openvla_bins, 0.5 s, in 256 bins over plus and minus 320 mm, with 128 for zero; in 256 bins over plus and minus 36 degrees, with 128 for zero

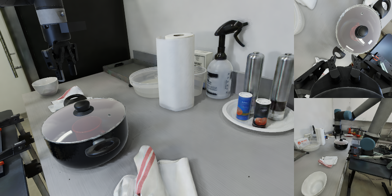R -265 -80 626, 8 91 40, -25 41 -88, 55. Camera 387, -10 -90 -43

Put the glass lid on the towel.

145 142 107 133 129 128 181
